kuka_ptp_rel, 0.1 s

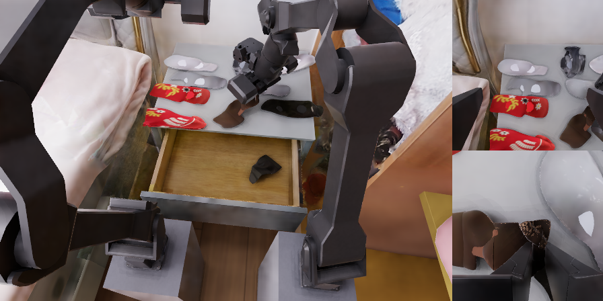R joints 15 116 85 -45 -10 -33, 410 -21 373, 17 22 -96, 75 -66 -1, 7. L joints 0 70 74 -45 0 0, 349 161 611, 75 -1 -66, -1 -100 0, 86. Camera -108 0 879, 55 6 -84, 11 -99 0

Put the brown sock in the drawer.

R: PTP_REL {A1 0.68, A2 -4.35, A3 -3.11, A4 -1.17, A5 0.73, A6 4.21}
R: GRIP(0.0)
L: GRIP(86.0)
